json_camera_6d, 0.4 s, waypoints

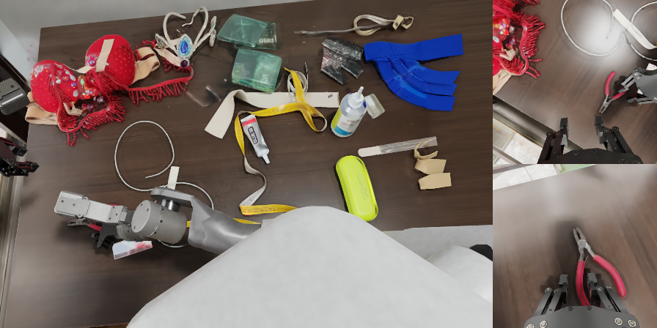R -321 141 856, -68 16 72, 17 -92 36, 26. L -410 -9 728, 25 14 96, 67 69 -28, 35. Camera 874, 0 -37 -93
{"right": {"position": [-0.321, 0.141, 0.856], "rotation": [-0.714, -0.369, -0.595, 0.172, -0.916, 0.362], "gripper": 0.026}, "left": {"position": [-0.410, -0.009, 0.728], "rotation": [0.696, -0.713, -0.082, 0.671, 0.687, -0.278], "gripper": 0.035}}

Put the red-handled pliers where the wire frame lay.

{"right": {"position": [-0.292, 0.119, 0.793], "rotation": [-0.706, -0.373, -0.603, 0.176, -0.916, 0.361], "gripper": 0.027}, "left": {"position": [-0.410, -0.009, 0.728], "rotation": [0.696, -0.713, -0.082, 0.671, 0.687, -0.278], "gripper": 0.036}}
